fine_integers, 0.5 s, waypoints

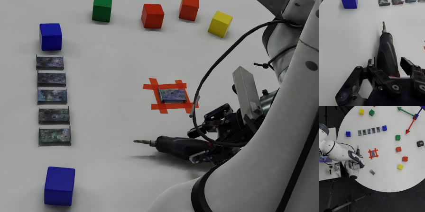R 384 -103 32, 12 72 -68, 99 -17 0, 58. Camera -121 205 701, 65 -27 -71, -19 -96 20
38351,-10334,3200,-19016,-16029,-8293,5769

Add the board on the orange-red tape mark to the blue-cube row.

38704,-10817,2105,-19105,-16054,-8189,8437
